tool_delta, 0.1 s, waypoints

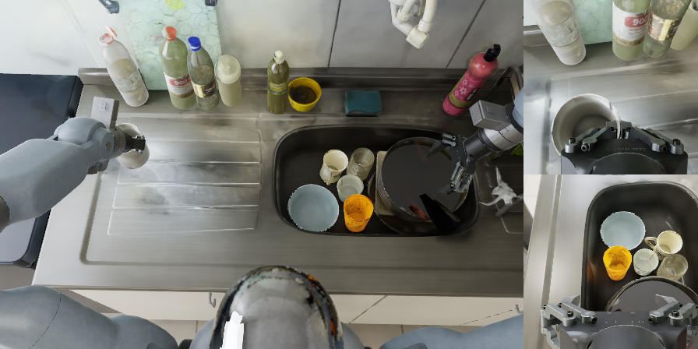R 375 893 430, -40 92 -4, 3 6 100, 102. L -333 920 549, 6 86 50, 98 3 -18, 6. Camera 1209, -2 90 44, 100 3 0

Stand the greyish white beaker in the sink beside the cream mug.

R500500499500500500501 L514551491492500518494
